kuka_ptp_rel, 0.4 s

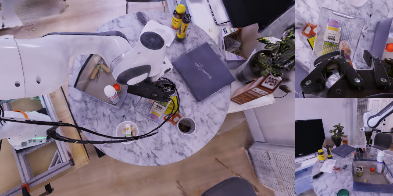R joints -26 22 19 -109 -17 126 -45, 592 -112 226, -10 -12 -99, -73 68 -1, 48. Camera 500 -288 942, 10 20 -98, 90 -44 0

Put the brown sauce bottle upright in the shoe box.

PTP_REL {A1 4.02, A2 2.88, A3 -0.17, A4 5.33, A5 -2.18, A6 -2.82, A7 8.08}
GRIP(55.0)
